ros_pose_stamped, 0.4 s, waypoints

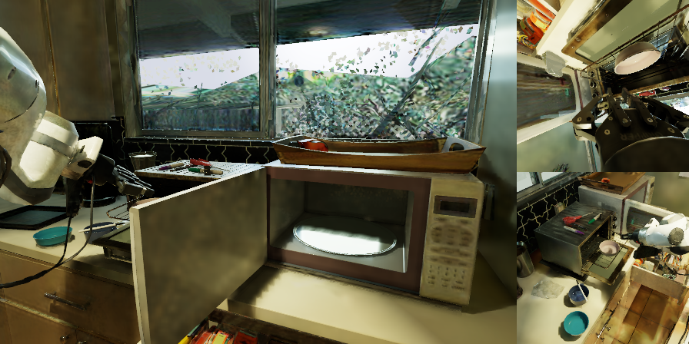R 572 50 241, 80 -29 -53, 46 86 23, 30. Camera 32 -610 437, 86 48 -18, 49 -87 -1
pose: {position: {x: 0.5725, y: 0.0501, z: 0.2405}, orientation: {x: 0.266, y: 0.834, z: -0.018, w: 0.483}}
gripper: {position: 0.0305}

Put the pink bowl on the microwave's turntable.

pose: {position: {x: 0.5893, y: 0.0546, z: 0.1910}, orientation: {x: 0.268, y: 0.834, z: -0.019, w: 0.481}}
gripper: {position: 0.0383}
